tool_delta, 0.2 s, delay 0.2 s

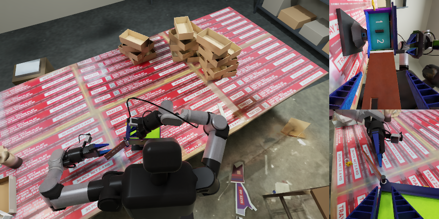R -226 992 487, -81 57 -13, -16 0 99, 28. L -362 1078 445, 95 1 31, 3 -100 -4, 87. Camera 1220, -2 83 55, 100 3 0

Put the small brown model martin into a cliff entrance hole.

R490530456493500478501 L509526495507498521461
